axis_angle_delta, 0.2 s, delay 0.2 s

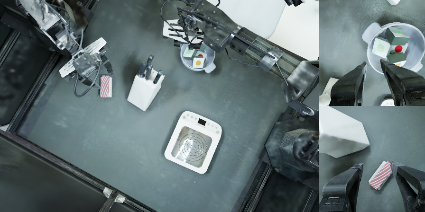R 110 -192 121, 25 61 -75, 93 -38 0, 44. L -114 -24 95, -4 -1 -100, -36 93 0, 19. Camera 148 22 784, -7 -4 -100, -47 88 0

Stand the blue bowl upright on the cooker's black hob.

right position: 0.0 0.0 0.0; rotation: 0.63 0.25 -0.74 0.1; gripper: 4.3
left position: 0.5 -0.2 0.1; rotation: 0.33 0.17 0.93 0.3; gripper: 1.9
